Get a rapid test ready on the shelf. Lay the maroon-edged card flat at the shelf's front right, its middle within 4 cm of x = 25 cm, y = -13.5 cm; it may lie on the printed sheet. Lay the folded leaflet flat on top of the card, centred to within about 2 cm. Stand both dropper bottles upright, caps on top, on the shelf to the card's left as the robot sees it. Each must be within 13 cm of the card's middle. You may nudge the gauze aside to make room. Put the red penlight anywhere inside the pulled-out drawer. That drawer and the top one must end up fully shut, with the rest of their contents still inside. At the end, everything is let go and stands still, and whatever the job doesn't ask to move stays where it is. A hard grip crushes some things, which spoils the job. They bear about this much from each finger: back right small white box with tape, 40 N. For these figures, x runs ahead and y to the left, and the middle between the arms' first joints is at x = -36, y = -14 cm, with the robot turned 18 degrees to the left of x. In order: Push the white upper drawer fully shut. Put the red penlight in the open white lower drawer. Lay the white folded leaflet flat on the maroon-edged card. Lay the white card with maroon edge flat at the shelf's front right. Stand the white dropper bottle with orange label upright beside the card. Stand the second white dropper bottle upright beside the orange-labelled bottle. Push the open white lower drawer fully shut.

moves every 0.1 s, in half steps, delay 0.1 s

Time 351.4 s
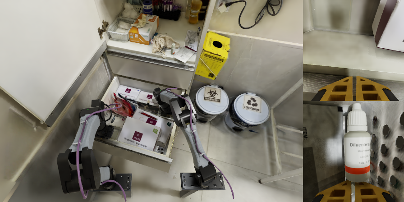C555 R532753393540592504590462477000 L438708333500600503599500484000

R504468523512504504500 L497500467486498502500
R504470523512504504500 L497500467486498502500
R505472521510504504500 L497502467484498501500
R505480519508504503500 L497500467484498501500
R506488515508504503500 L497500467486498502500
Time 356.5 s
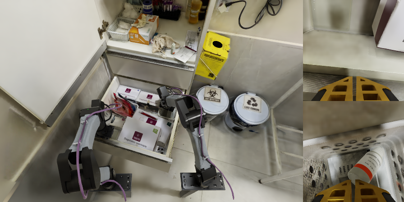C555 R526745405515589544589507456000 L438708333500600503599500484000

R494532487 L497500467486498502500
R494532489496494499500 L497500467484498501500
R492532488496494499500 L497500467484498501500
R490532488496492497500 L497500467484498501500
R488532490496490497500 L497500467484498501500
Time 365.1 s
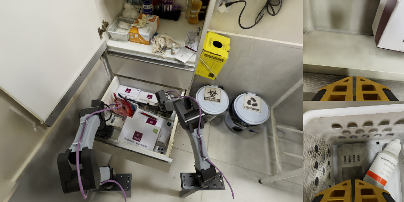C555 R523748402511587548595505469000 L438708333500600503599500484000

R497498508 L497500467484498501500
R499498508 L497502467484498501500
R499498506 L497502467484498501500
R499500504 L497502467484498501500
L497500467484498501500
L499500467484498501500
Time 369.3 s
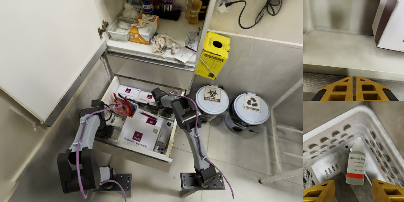C555 R528745400535585539571502430037 L438708333500600503599500484000

R502530511494498511500 L497500467484498501500
R504528511496498512500 L497500467484498501500
R502526514500498510500 L497502467486498502500
R500524514500498510500 L497500467484498501500
R496524513501498508500 L497500467484498501500
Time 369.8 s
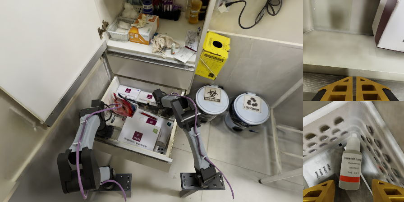C555 R530749399535587536571501429037 L438708333500600503599500484000

R498526514501498508500 L497502467484498501500
R497524516503498509500 L497502467484498501500
R497518516503498509500 L497500467486498502500
R498512514503498509500 L497500467486498502500
R500508514503498509500 L499502467484498501500
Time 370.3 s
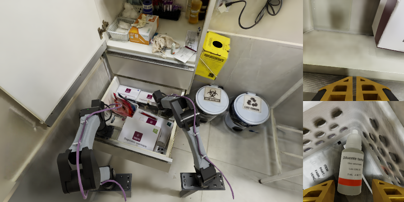C555 R529752399535587535571501429037 L438708333500600503599500484000

R500508514501498508500 L497502467484498501500
R500508514501498508500 L497500467484498501500
R500508512501498508500 L499500467484498501500
R498506512501498506500 L497500467484498501500
R498504512503498507500 L497500467484498501500
R500504510 L497500467484498501500
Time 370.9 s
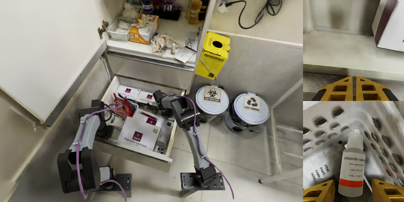C555 R529753400533588535571501430037 L438708333500600503599500484000

R500502510 L497502467484498501500
R501502508 L497502467484498501500
R501502508 L497500467484498501500
R501500508 L497502467484498501500
R499500506 L497502467484498501500
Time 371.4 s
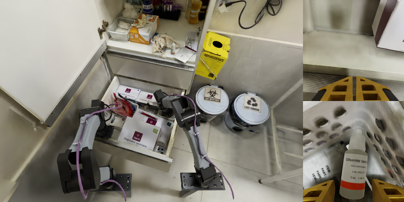C555 R529753400531589535572503431037 L438708333500600503599500484000

R499500504 L499500467484498501500
R499500504 L499500467484498501500
L497500467486498502500
L497502467484498501500
L497502467484498501500
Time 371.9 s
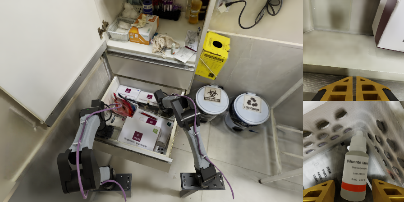C555 R529753401530588536572503430037 L438708333500600503599500484000

R500500502502500498464 L497500467484498501500
R500500502502500498464 L497500467484498501500
R501500494498500498475 L497502467484498501500
R501500494498500498476 L499502467484498501500
R501500496498500498476 L499500467486498502500
R500500500500500500490 L500500500500500500500
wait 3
R500498498
R499498496
R497496491
R498492489
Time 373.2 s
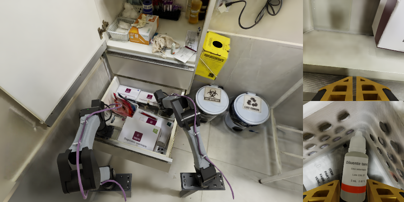C555 R529753402530588537572505430025 L438708333500600503599500484000

R496482487
R496470485496500497490
R496452485495500495490
R495434483491500492490
R481402479496494499490
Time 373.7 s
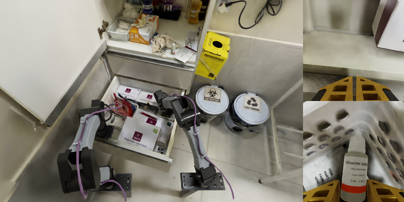C555 R529754401530588538571505430025 L438708333500600503599500484000

R468372472499488506490
R438340459512476522490
R412328443520464538490
R400328430526450551490
R394330442534444561490
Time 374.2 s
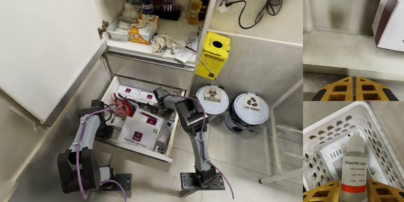C555 R525735394520588543576514437025 L438708333500600503599500484000

R422326456539438567490
R444318468543434572490
R481318479545434570490
R517320485545438568490
R521324471544438562490
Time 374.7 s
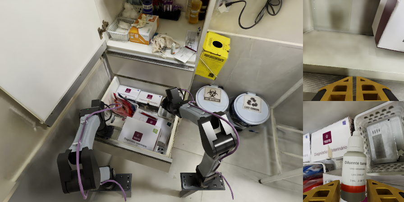C555 R519711385476578558578551463025 L438708333500600503599500484000

R508326451545434560490
R479336434542434554490
R462346425540436549490
R455374430532446538490
R460398438528456529490
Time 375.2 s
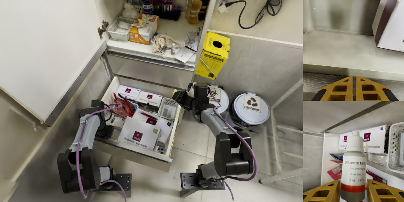C555 R529687382441551562560579492025 L438708333500600503599500484000

R467426454521468520490 L503494507
R474442463516476513490 L506490515
R481450470515482509490 L524464528499500494514
R484452475515484507490 L542438540500500486506
R486454475515486507490 L595456550503496456506
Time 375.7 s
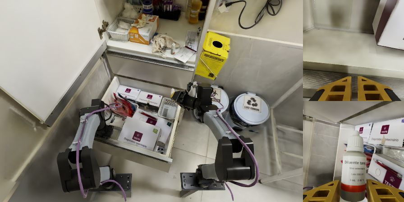C555 R526680377428541556551586503024 L438707333500600500599500484005

R486454477515486505490 L640486558508494430500
R487460480513488504490 L679510559508492406511
R492474487510492504490 L700512566510490392509
R495488493504496501490 L703494583513488385515
L705474597518486381511
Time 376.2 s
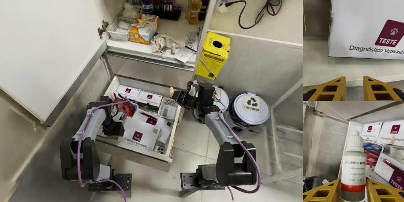C555 R525675375424535555549587511024 L456707335527596494595472487015

L698442614521486378518
L691416619521488378513
L668392624520490384514
L648376620520494392508
L621372610518498404500
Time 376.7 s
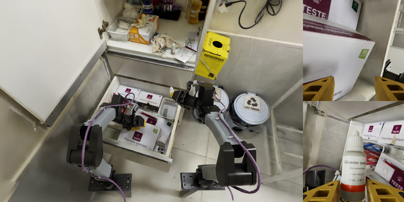C555 R524674374424535554549587513024 L487706349578563502563422497043

L603370600521502414500
L585376585521508426500
L575382573521512435500
L567392560520514442500
L560398553521516447500
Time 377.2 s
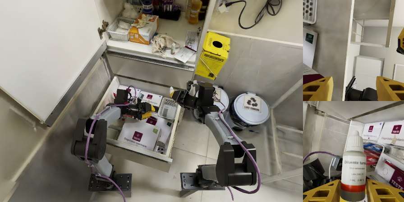C555 R524674374424535554549586513024 L500695365593534512534406502045

L555402544522518451500
L553408535524520455500
L552412529525520460500
L551414523527522460500
L551414523527522462500
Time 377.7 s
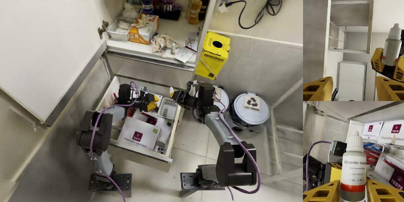C555 R524675374424535554549587512024 L507688375597515516515401504045

L551412523531522463500
L549408520532522465500
L546406514536520468500
L538416504535518473500
L531428495534516477500
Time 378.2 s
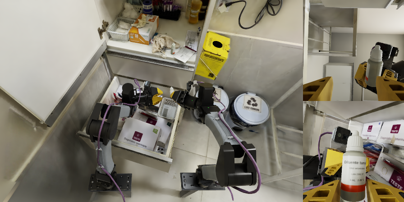C555 R525675374424536555549586512024 L513683383599500516499400505045

L526440490531516483500
L523450486531516487500
L521456485530514491500
L519458483530514491500
L519462483530514493500
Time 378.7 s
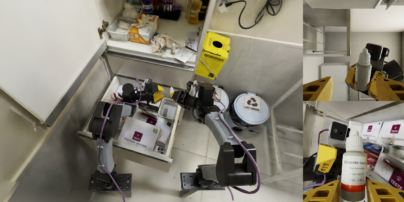C555 R525675374424536555549586512024 L514679384599494515494400503045

L519462485530514493500
L515468482527512494500
L509474483523510496500
L503482484519508497500
L500484490515506496500
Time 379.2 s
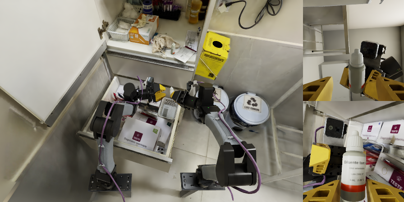C555 R525675374424536555549586512024 L516676384599491510491400497045

L499488494512502498500
L501492496509500497500
L500496500
hold
hold
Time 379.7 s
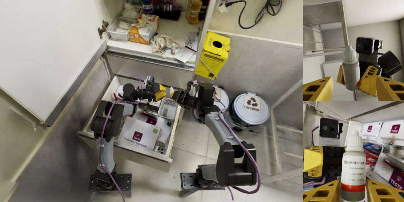C555 R525675374424536555549586512024 L516674382599489508490401490045

hold
L500504502
L500504502
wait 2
L520504503496512501500
L538506504493522503500
L550504504491524503496
L549502496491522503500
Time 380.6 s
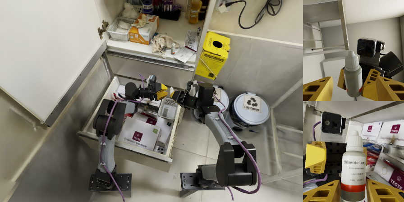C555 R525675374424536555549586512024 L520675384599489503489401491045

L539498494491514503500
L535498498493508503500
L520502499491504503500
L510506504491502503500
L501508506493500503500
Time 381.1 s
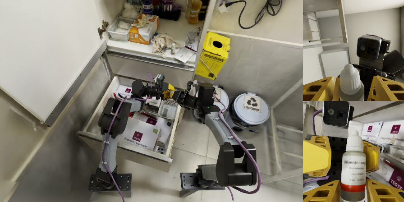C555 R525675374424535555549586512024 L528674382599489494488401492042

L499508508493498503500
L499504506493500503500
L499504506
L499502506
L497502504
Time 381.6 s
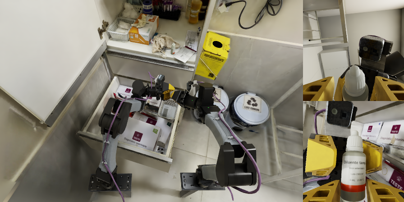C555 R525675374424535555549586512024 L528675382599490494489401494042

hold
hold
hold
hold
L500498500502498498492
L498496500502500500492
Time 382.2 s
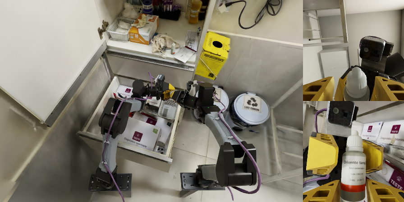C555 R525675374424535555549586512024 L528675383599490494490401496042

L498496500502500500488
L498496500502500500492
L500496498
L498496498
L498496498
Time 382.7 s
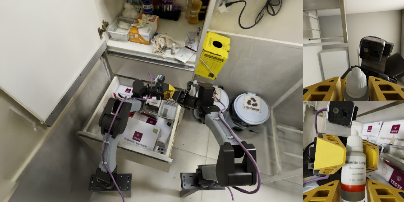C555 R525675374424536555549586512024 L528675383599490494490401496028

L498496498
L498496498502500498472
L500496498502500498472
L498496498502500498476
L498496498502500498477
L498496498500500498477
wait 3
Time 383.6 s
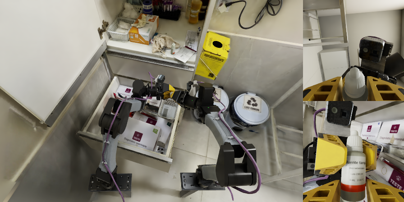C555 R525675374424536555549586511024 L528675383599490494490401496023

hold
hold
hold
hold
R500504502
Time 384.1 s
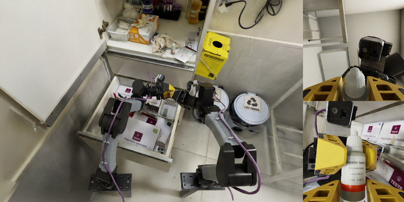C555 R525674374424535555549586512024 L528674383599489494489401495023

R500504502 L500504498
R500504502 L500504498
R500504502498500500517 L500504498
R500504502498500500517 L500504500
R500504502498500500515 L502504500
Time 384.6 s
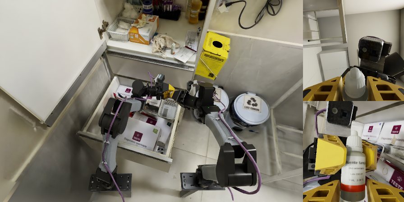C555 R525674374424535555549586512025 L528674383599489495489401495023

R500506502 L502506502
R500506500 L501506504
R500506500 L501506504
R502508500 L501506504
R500506500 L501506504
R514500490 L495506507
R528492478 L488506508
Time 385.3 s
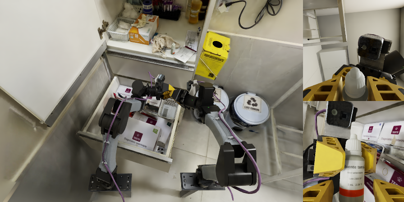C555 R525674375424535555549586512040 L528674382599489493489401495023

R538486468 L484506510
R543480459 L480506513
R513484445502496490500 L482506509506496503490
R482494440503492480500 L489504506512496504490
R451512415502490462485 L493502503525492510490
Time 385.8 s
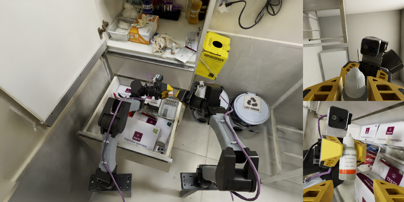C555 R531673372426536557549586510040 L526675384599490494489401495023

R433532393501492443485 L496498499534486514490
R443546381501496435483 L491482503548482516490
R465560383499502431490 L490458509562478517490
R493578395495510432488 L486438524576472521490
R506588404493514434493 L483432538581468524490
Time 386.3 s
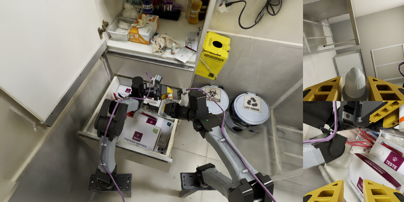C555 R515669353429549551566571525017 L525679384600499498498402480023

R517586412495516436494 L476408559588464529490
R524580417496516440500 L469384576594462530490
R529572424497518447494 L459360588598460533490
R531568426498520449500 L450346591598460535490
R532562430500520451500 L446340592594462534490
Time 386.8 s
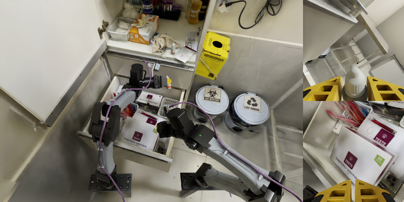C555 R506677333445568548583546530000 L523668395598510519520423439023

R532556432504520452500 L442338590592462534490
R531552436506522454500 L440348589589462535490
R529546438508522455500 L442368592585462537490
R523538435511522457500 L469430590564468531490
R520532432513520458500 L496482586542474525490
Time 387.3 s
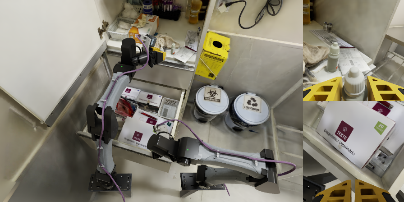C555 R502687315462580546591525532000 L514634412589506545545476414023

R516548430515522460500 L515518565521482518490
R514562431517526462500 L520524548510486512490
R522594455519532473500 L520506524507492505490
R525614482521536483500 L519482509510494502490
R534610514524534492500 L510466504512496500490
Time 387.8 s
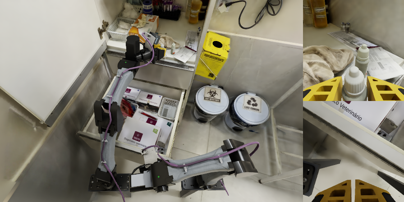C555 R496701294483586548596504528000 L515638425583510554555493417023

R534604528525528496500 L504466503512496500490
R527572531522518500500 L502470502510496500490
R522548528520512501500 L502478502508496499490
R522522524518506499500 L502478502508496499490
R526510525517504495500 L504478503508498499490
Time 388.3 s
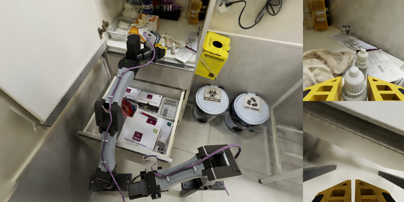C555 R496718294489584553599503515000 L515637426583509555556495417023

R534504524518504491500 L504478501508498499490
R538504525518502487500 L504482499
R542504525518502487500 L502492498
R542506525519502485500 L500494500
R537504520514502486500 L498494500
